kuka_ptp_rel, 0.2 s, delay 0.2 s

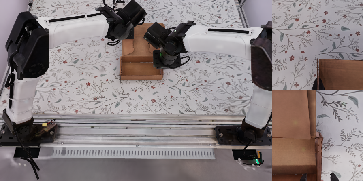R joints 51 112 80 -47 12 48, 280 -107 67, 29 1 -96, 4 -100 0, 31. L joints -48 124 101 -38 -35 -42, 414 72 126, 70 8 -71, 5 -100 -5, 0. Camera -179 13 750, 45 -1 -90, 1 -100 2

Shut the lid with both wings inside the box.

R: PTP_REL {A1 -0.05, A2 0.28, A3 0.22, A4 0.03, A5 0.07, A6 0.01}
R: GRIP(31.5)
L: PTP_REL {A1 0.00, A2 0.00, A3 0.00, A4 0.00, A5 0.06, A6 0.00}
L: GRIP(0.0)
